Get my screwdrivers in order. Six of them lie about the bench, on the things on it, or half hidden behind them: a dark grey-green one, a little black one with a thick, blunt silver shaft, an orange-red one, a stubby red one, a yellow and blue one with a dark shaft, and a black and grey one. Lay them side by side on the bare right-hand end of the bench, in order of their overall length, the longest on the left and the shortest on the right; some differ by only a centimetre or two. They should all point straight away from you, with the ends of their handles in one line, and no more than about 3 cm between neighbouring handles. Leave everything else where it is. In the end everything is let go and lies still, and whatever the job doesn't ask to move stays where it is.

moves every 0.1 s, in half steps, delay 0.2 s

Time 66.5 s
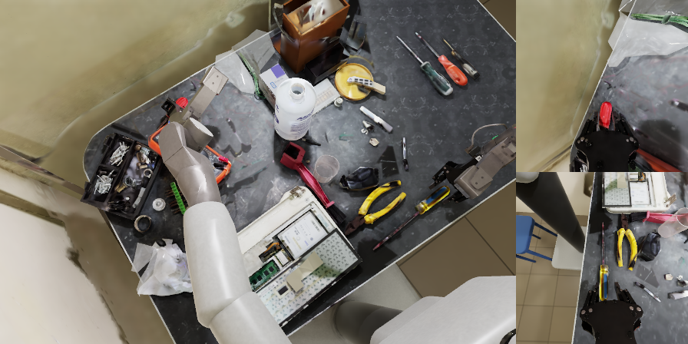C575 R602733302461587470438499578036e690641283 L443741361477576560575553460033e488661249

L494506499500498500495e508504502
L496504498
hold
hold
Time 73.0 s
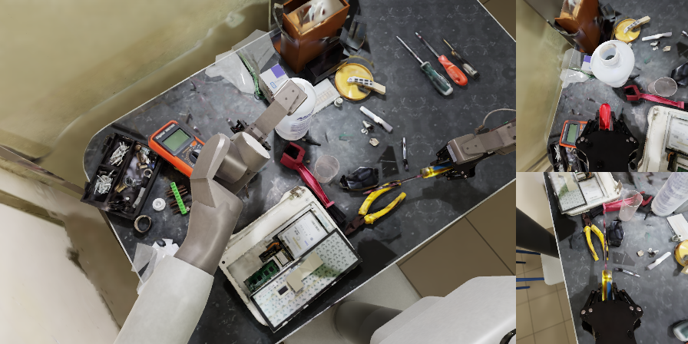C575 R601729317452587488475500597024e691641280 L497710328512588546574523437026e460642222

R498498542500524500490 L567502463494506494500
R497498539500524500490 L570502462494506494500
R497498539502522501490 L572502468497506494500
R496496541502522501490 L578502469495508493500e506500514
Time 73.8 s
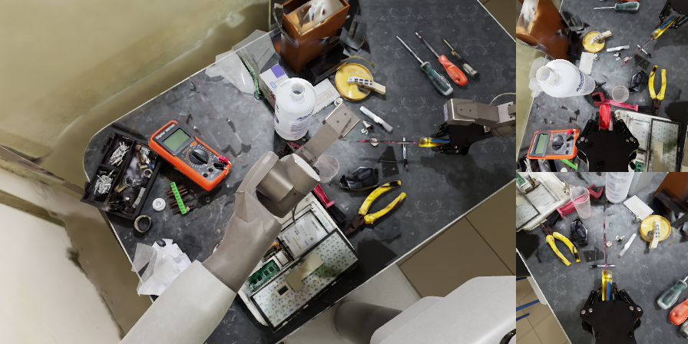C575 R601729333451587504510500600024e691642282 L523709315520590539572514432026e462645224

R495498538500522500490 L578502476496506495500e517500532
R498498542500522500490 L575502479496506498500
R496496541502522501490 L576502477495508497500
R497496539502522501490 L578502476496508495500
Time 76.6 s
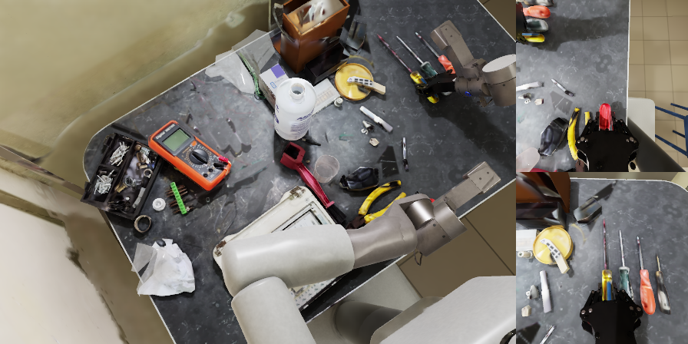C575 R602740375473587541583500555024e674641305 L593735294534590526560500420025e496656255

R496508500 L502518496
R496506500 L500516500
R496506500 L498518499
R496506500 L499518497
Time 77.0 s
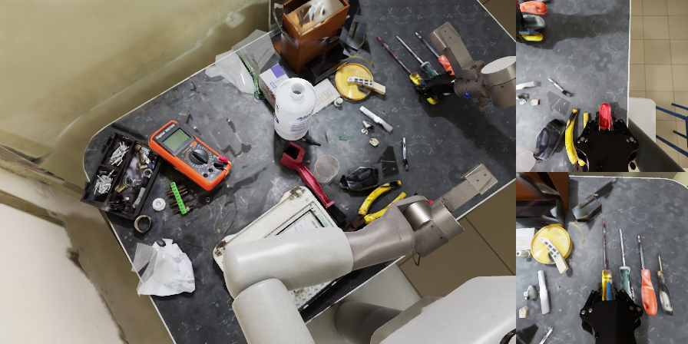C575 R602741375473587541583500555024e673641306 L593738294534590526560501420025e496659254

R496504500500498500514 L502512496498500499518e499520493
R496500500500498500508 L502506496498500499518e499520493
R496498500500500500506 L502502496498498499513
hold
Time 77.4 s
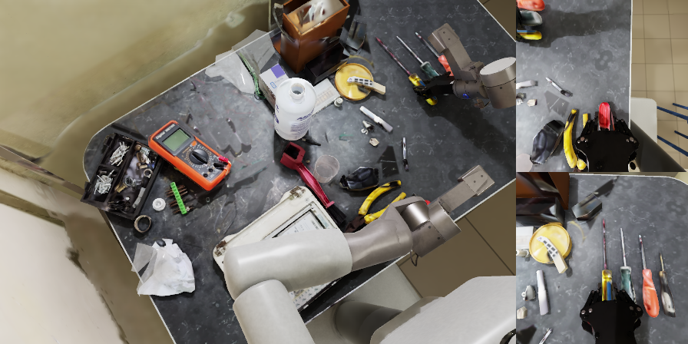C575 R601742375472587541583500556031e673642306 L593740294534590526560500420041e496661253

hold
hold
hold
hold
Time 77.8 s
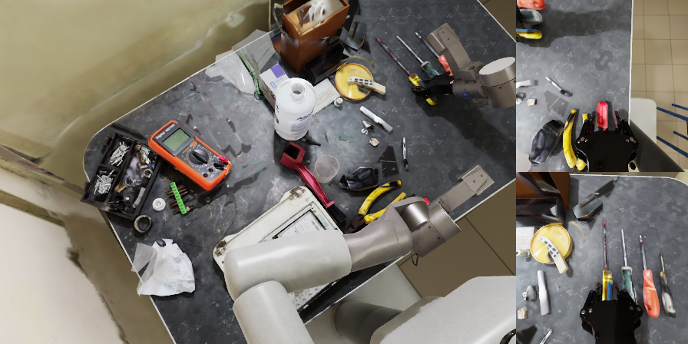C575 R602742375473587541583500555031e673641306 L593740294534590526560500420042e496662253

hold
R500468500 L500468500
R500436500 L499436502
R494430490503492504511 L484430505
R493444476504482505511 L467444503
R498466453503472504507 L445464498501500503500
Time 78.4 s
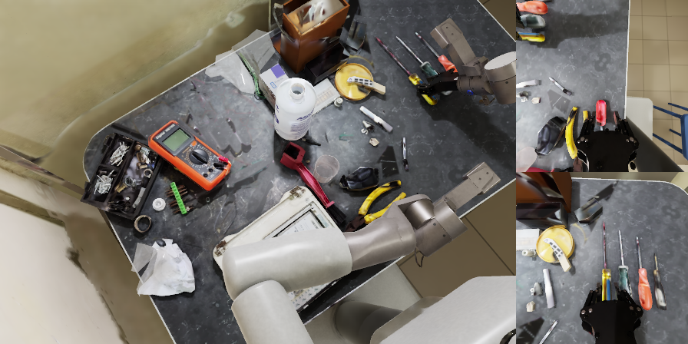C575 R602734374472587540582500558034e676640303 L592731293535590525560499420042e494659252

R497476442503464504500 L435472495500500504500e450450483
R498488436503462504500 L427482493e446446478
R499494434503462504500 L423486495500500504500
R498498431503462504500 L421490494
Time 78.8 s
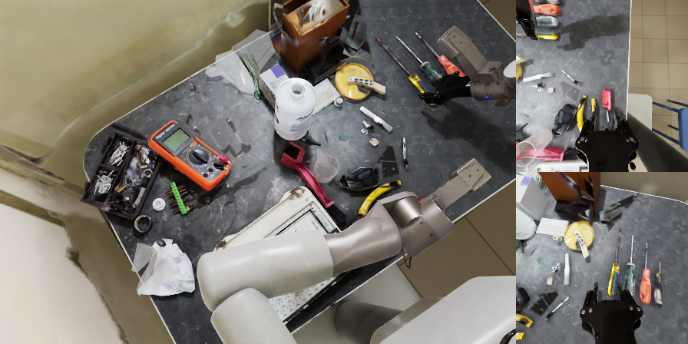C575 R601729363461586534565499576041e683640295 L581725292533591524560499420042e485652249

R498500431501462503500 L424490494498500504500
R499502429500462504500 L425490492497500505500e455446465
R501500430500462504500 L424490494e460438465
R501500430501464503500 L421488494501500507500
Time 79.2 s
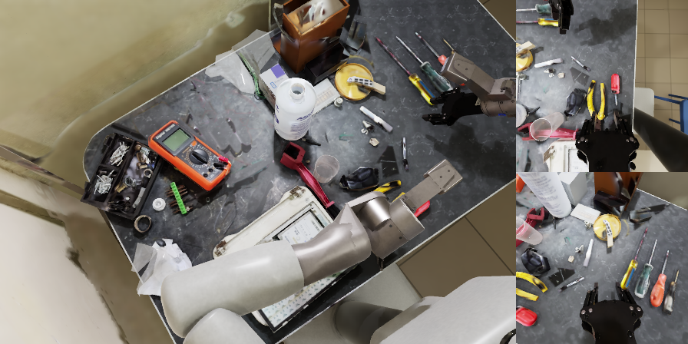C575 R600728349451584522540499592041e688640287 L566724290532592522560498420042e475645241

R500500432501464503500 L421490492
R498500431500462504500e508486484 L425490492498500504500
R500500432500460504500e507484488 L422492493e469452452
R502504428499460502500 L422490493498498504500e474448452
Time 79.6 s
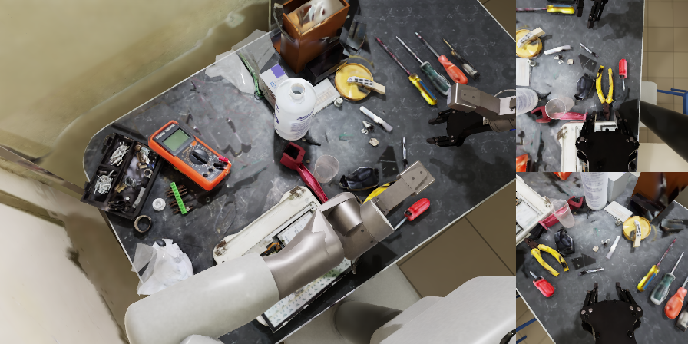C575 R600728335445583508514499599041e691639282 L551721288529593521560499420042e467636233

R502502428499462502500 L418490493499498506500
R498498431500462504500 L422490493499500506500
R500500432498462504500 L423490491
R500502432498462504500 L423490491498498504500
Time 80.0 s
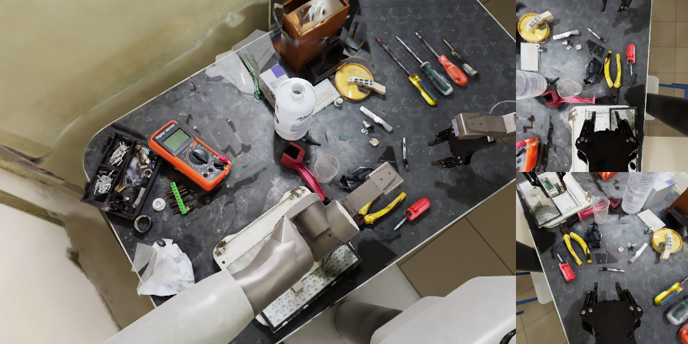C575 R599728321443582492485499599041e691638280 L536720286527594520560500420042e462629223

R498500431498460504500 L423490491497498505500e489464453
R495504432498462504500 L429490494e493466458
R493506440499466502500 L434490497
R495506454497474501500 L449494498498498504500
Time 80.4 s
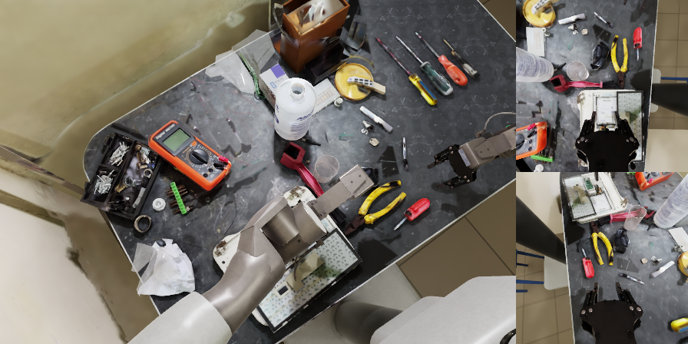C575 R599729308445580476459499591041e691637281 L522718284525595518559500420042e459624214

R494508465499480502500 L460494499
R494510469499484502500 L464494499
R495510470497488501500 L467496498
R495508475497488501500 L474498498
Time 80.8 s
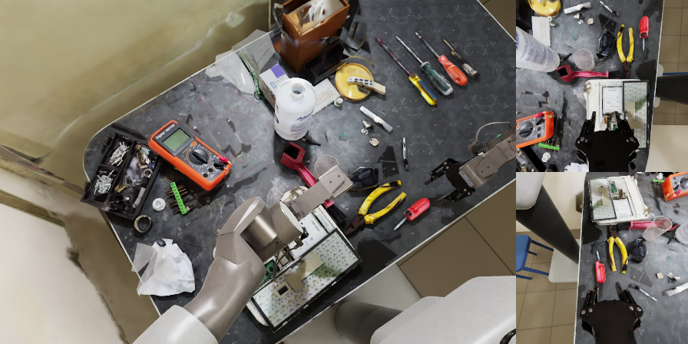C575 R598730301449580468445499584041e690638283 L514717283524596517560500420042e458621209

R497508480500490500500 L480498499
R494508486 L484502500
R494510486 L486504501
R494510486498496499500 L486508501
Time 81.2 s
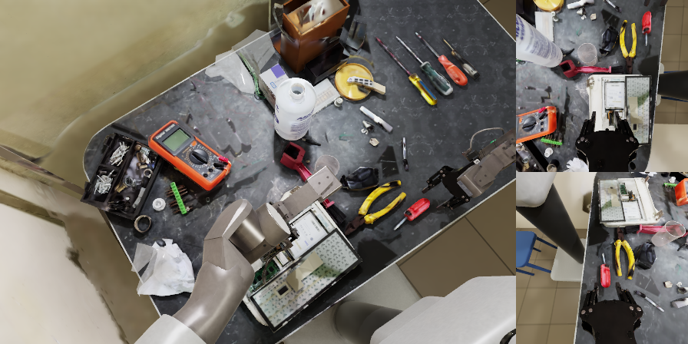C575 R597732298451579465441499581041e689638285 L510716283523596517560500420042e457620206

R496512486 L486508501
R498508492 L491504500
R502504496 L496502500
hold
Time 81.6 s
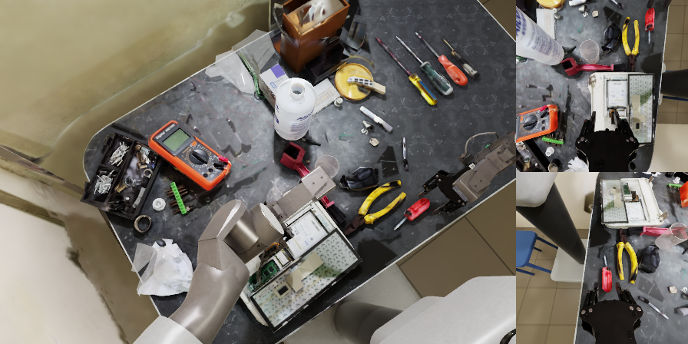C575 R596733295451579463440500580041e688639287 L508718283523596517560500420042e457620205

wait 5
R496514500500498500500
R490528502500494500500
R491520500
R491516495
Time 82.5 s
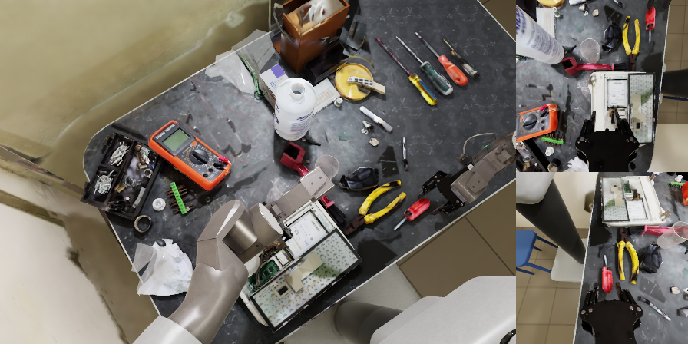C575 R595736296452579463438500579041e687639289 L508718283523596517560500420042e457620205

R489516492
R490518488
R493514492499498502500
R494510494
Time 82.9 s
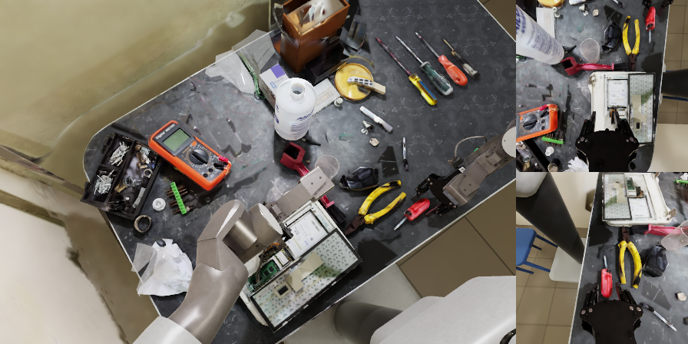C575 R593739295452579462437500578041e685640293 L508718283523596517560500420042e457620205

R494510494
R495512493
R495512493
R496508495
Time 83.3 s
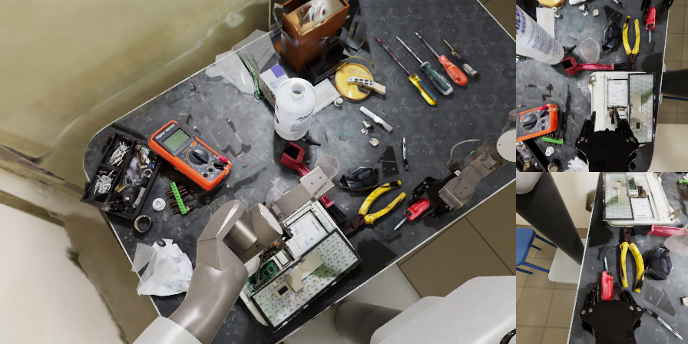C575 R592741294452579462437499578041e683641294 L508718283523596517560500420042e457620205

R496504498500500500468
R498502499501500498468
R500500500500500500479
R500500500500500500483
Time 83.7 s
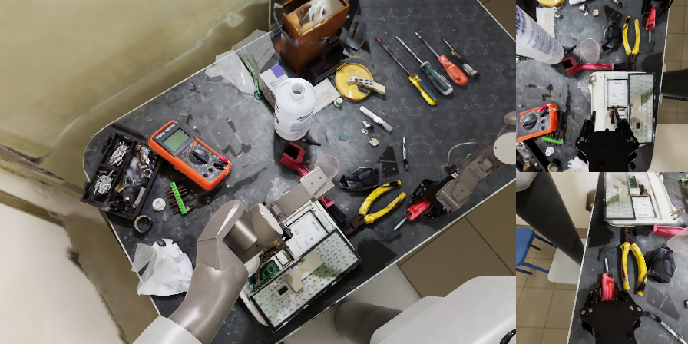C575 R591742293452579462437500578027e683641295 L508718283523596517560500420042e457620205

R500500500500500500483
R500500500500500500483
R505456507
R508410515500504500490
R510418546503518504490
R518454564504526502490
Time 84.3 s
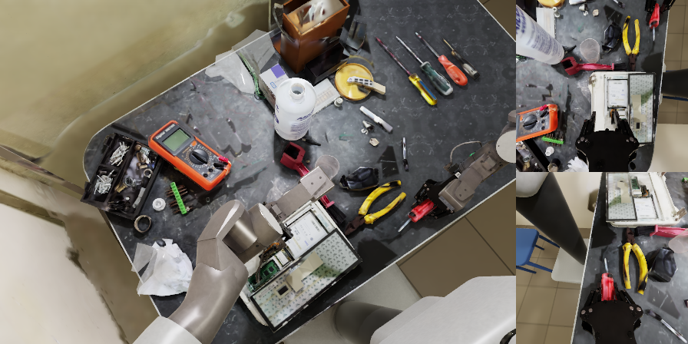C575 R593735293453579461437502578027e685640292 L508718283523596517560500420042e457620205

R530482571503530499490
R531488573502532501490
R534494572502532501490
R534496572502532501490
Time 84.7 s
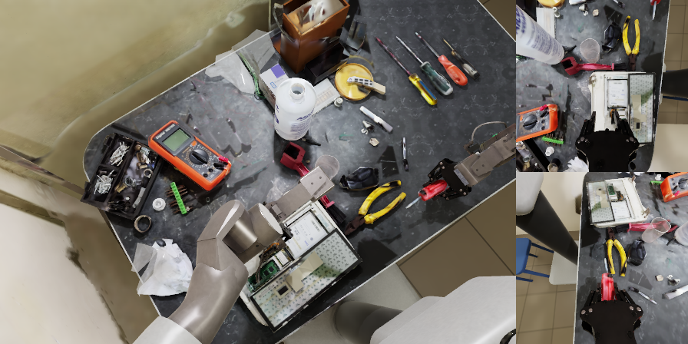C575 R598729305446579471453501588027e690638283 L508718283523596517560500420042e457620205

R532498572502532501490
R534498572502532501490e504486488
R535498571502532501490e502486492
R537500567500532500490
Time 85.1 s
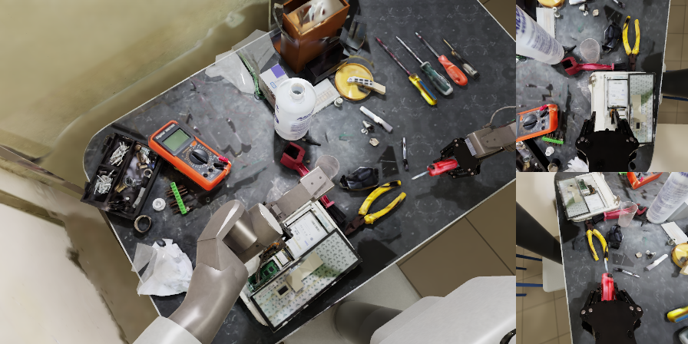C575 R604729319440579485474500597027e692637279 L508718283523596517560500420042e457620205

R537500567498532499490
R535498571501532498490
R534496572503532499490
R533496570502530501490
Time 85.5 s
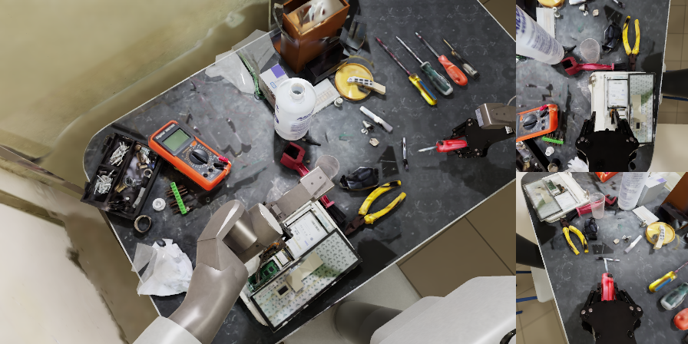C575 R611729332439579498497501600027e692636278 L508718283523596517560500420042e457620205

R535496571502530501490
R535496571502532501490
R532498567500532500490
R532498567500530500490
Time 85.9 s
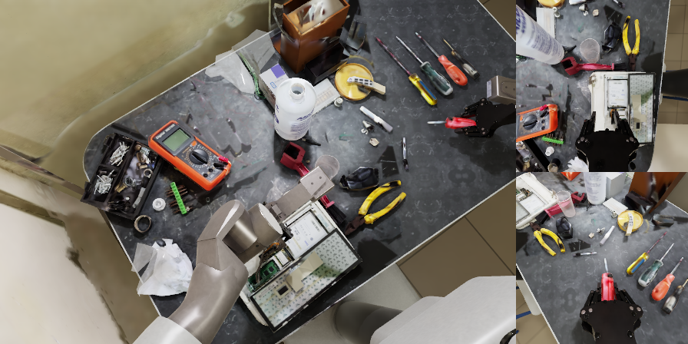C575 R618729346440579512519500598027e692636278 L508718283523596517560500420042e457620205

R531498569502530501490
R533498570502530501490
R532498567500530500490e492496519
R531496569500530500490e491496520
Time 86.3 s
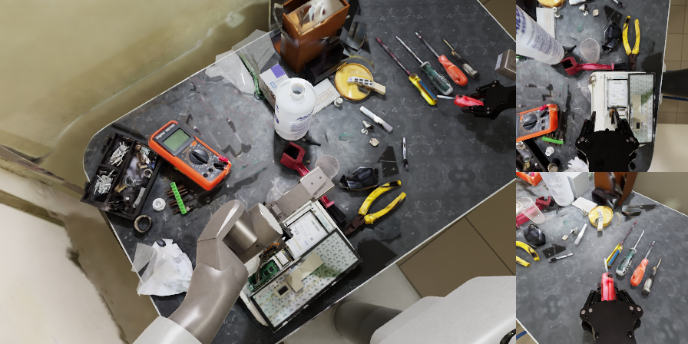C575 R625729360444579525540500592027e691636280 L508718283523596517560500420042e457620205

R533500565500530500490
R533500565500530500490
R532498567502530501490
R530494571502530501490
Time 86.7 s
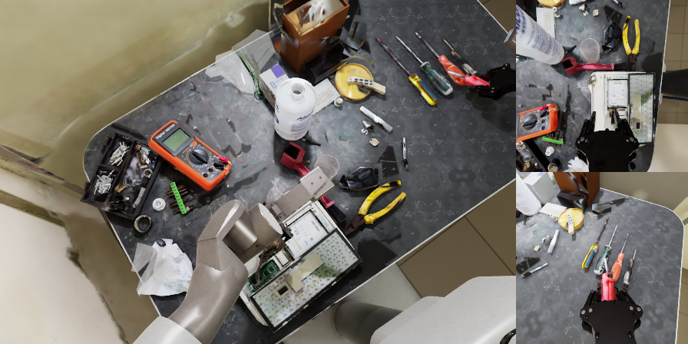C575 R632729373452580536560500580027e690637284 L508718283523596517560500420042e457620205

R531498569500530500490
R530498571502530501490
R530506568502528501490
R527514560502524501490
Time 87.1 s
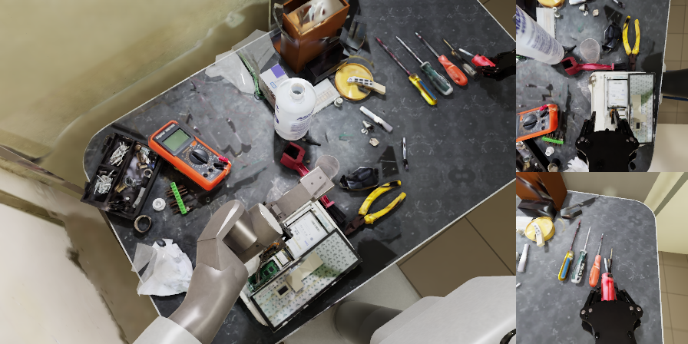C575 R639729386461580546576500565027e687639289 L508718283523596517560500420042e457620205

R516514538500514500490
R508524520
R503532511
R503534506
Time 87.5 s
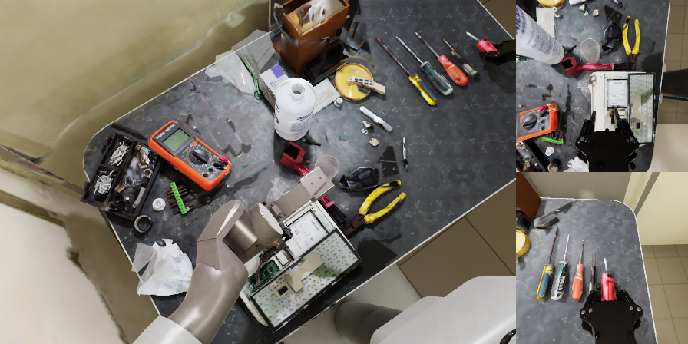C575 R642732395466579551583500556027e684641294 L508718283523596517560500420042e457620205

R503526506500502500490
R503520504
R500518500
R500516500
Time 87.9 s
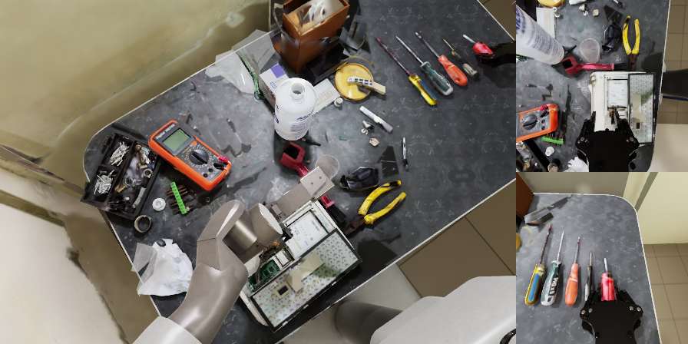C575 R643738396466579551583500556027e682642297 L508718283523596517560500420042e457620205

R499514502
R499514502
R499514502
R500508500500500500514
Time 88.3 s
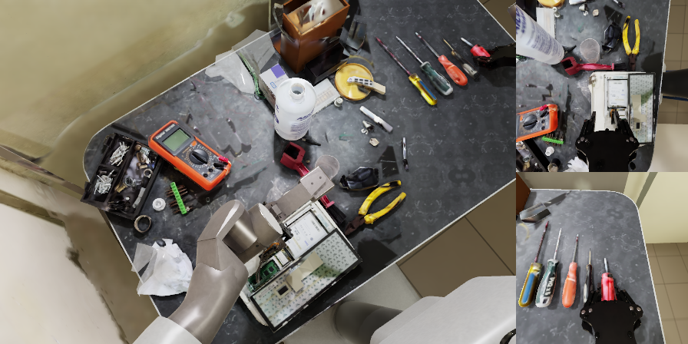C575 R643741396466579551583500556027e681643298 L508718283523596517560500420042e457620205

R500502500500500500508
R499500502502500501506
hold
hold
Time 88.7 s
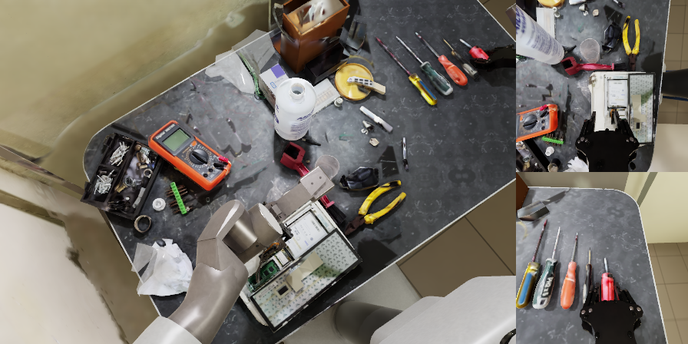C575 R643742396466579551583500556035e680643299 L508718283523596517560500420042e457620205

hold
hold
R500466500
R498430499
R484422492498484499491
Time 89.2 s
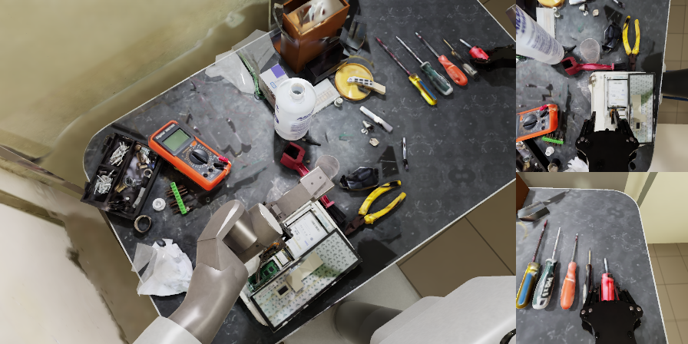C575 R643742395467580550583500556035e681642298 L508718283523596517560500420042e457620205

R467440478495470497491
R464464474494464494494
R464476474494462494500
R467486473493464492500
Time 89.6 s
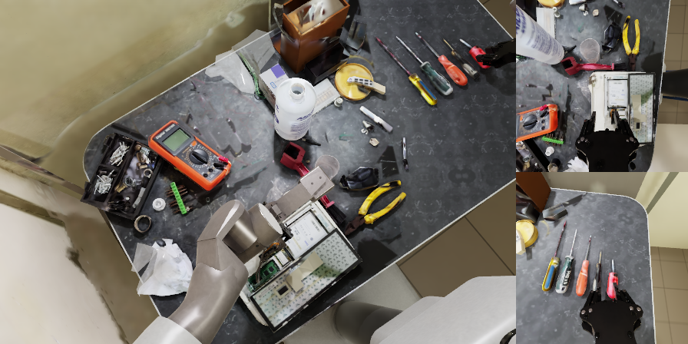C575 R638731390461583540571500570027e683641295 L508718283523596517560500420042e457620205

R464490474495464493500
R462492473496462491500
R464494474496462491500
R461492475498462492500
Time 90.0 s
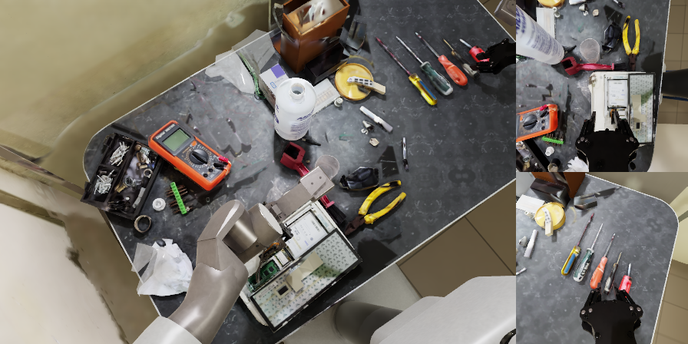C575 R632730383458588524550500587027e682641297 L508718283523596517560500420042e457620205

R464494474498462490500
R462494473498460490500
R459494471498460490500
R460494472500462491500
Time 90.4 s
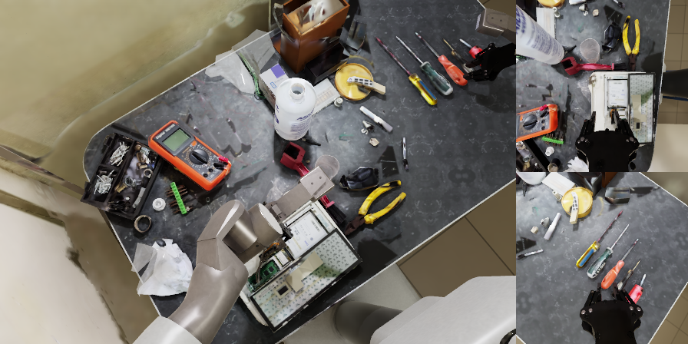C575 R626730377460591509523500597027e679641300 L508718283523596517560500420042e457620205

R461494470500462491500
R463496467501460489500
R463496467501460489500
R463496467501460489500
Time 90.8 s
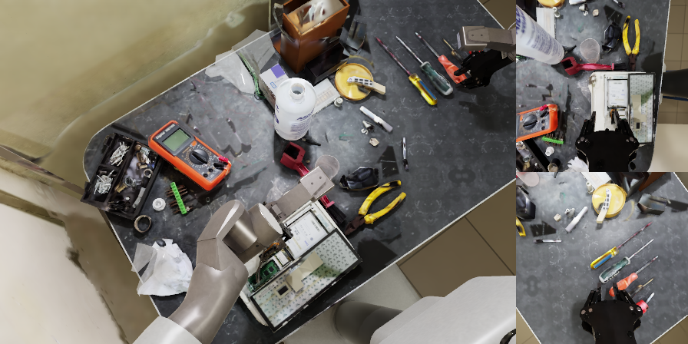C575 R619729371467594499496500600027e676642303 L508718283523596517560500420042e457620205

R465498468503460490500e486510513
R464498465503460490500e488510510
R466500462503462490500
R466500462506460489500
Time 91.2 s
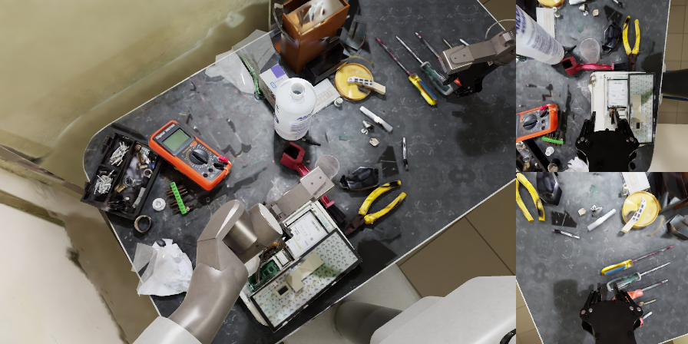C575 R613729364476597492468500595027e673642306 L508718283523596517560500420042e457620205

R467496464506460489500
R468496462505460491500
R469496461506460492500
R472498460508460493500
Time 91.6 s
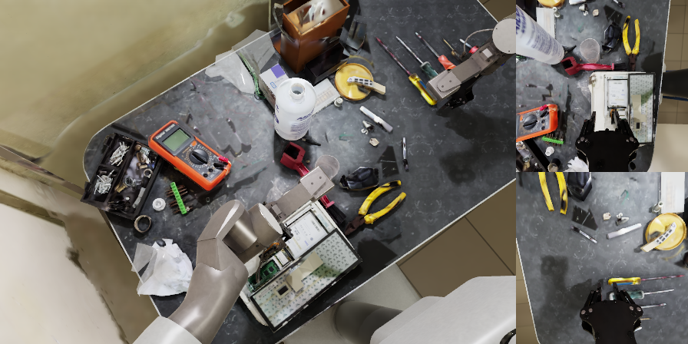C575 R607729357486598490443500582027e671643308 L508718283523596517560500420042e457620205

R472498460508460493500
R474498459509460491500
R474498459509460491500
R475498457510460494500
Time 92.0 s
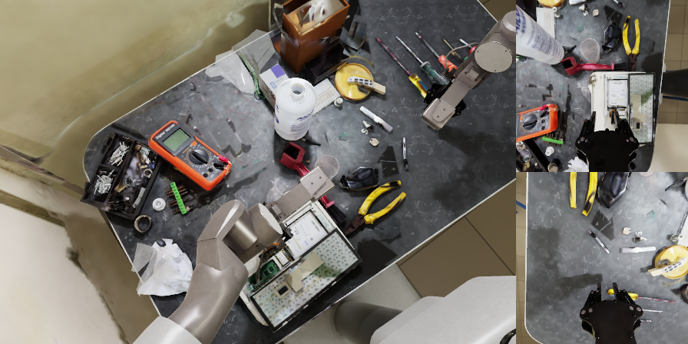C575 R602729349495600493423500563027e669642309 L508718283523596517560500420042e457620205

R477498458509460496500e495486504
R478498456509460496500e496484503
R480494460512460495500
R480494457513460498500
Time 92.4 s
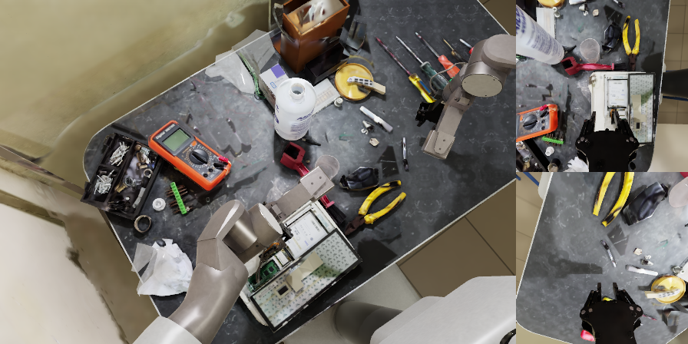C575 R597729341500600499408501539027e668641310 L508718283523596517560500420042e457620205

R482498454513460498500
R482498454512460499500
R482498454510460498500
R485502460509468500500
